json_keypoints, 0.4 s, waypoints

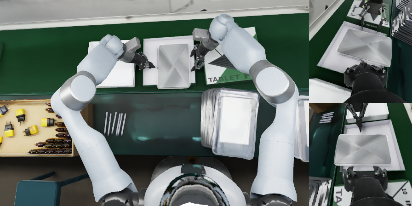R 608 -2 33, -13 40 -91, 99 3 -13, 82. L 593 186 35, 2 -48 -88, -95 -28 13, 0. Camera 135 5 1192, 23 15 -96, 3 -99 -14
{"right": {"points": [623.2, -50.5, 142.2, 557.2, -3.6, 40.1, 657.8, -0.9, 26.8]}, "left": {"points": [590.1, 243.8, 140.8, 583.4, 183.5, 36.7, 602.4, 189.1, 34.2]}}

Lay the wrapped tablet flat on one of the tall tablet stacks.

{"right": {"points": [623.1, -50.3, 142.3, 558.0, -3.6, 39.9, 657.1, -0.9, 26.9]}, "left": {"points": [598.5, 243.9, 140.4, 591.9, 183.6, 36.3, 610.9, 189.4, 33.8]}}
